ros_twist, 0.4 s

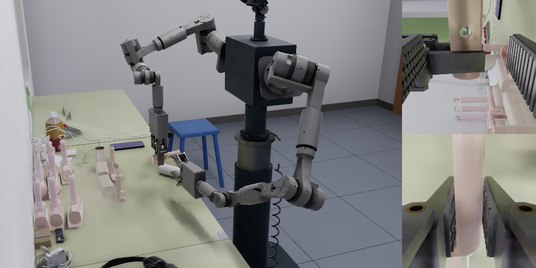R 387 -19 136, 0 -1 -100, -14 99 -1, 15. L 346 48 139, 17 -98 0, 0 1 -100, 56. Base. Camera 772 1596 846, -30 -89 -34, -95 32 0

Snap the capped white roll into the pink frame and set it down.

right_twist: {linear: {x: -0.002, y: 0.004, z: 0.001}, angular: {x: 0.00, y: 0.00, z: 0.05}}
right_gripper: {position: 0.009}
left_twist: {linear: {x: 0.001, y: -0.006, z: 0.000}, angular: {x: 0.00, y: 0.01, z: 0.00}}
left_gripper: {position: 0.058}
cmd_vel: {linear: {x: 0.000, y: 0.000}, angular: {z: 0.000}}
